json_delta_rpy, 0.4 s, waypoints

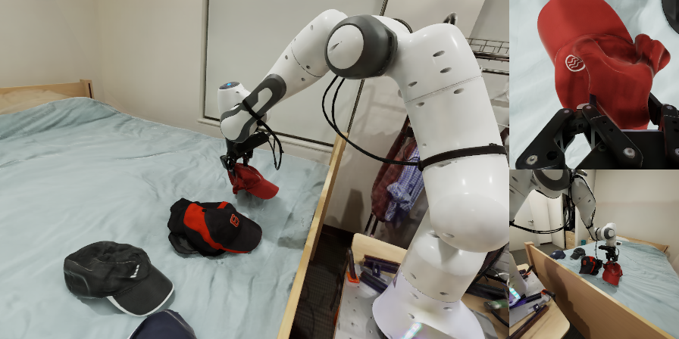R 609 -314 144, -4 -28 -96, 41 87 -27, 58. Camera 200 516 589, 35 -84 -43, -90 -43 10

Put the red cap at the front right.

{"arm": {"position": {"x": -52.3, "y": -41.4, "z": -5.0}, "rotation": {"roll": -1.6, "pitch": -1.9, "yaw": -7.3}, "grip": 0.22}}
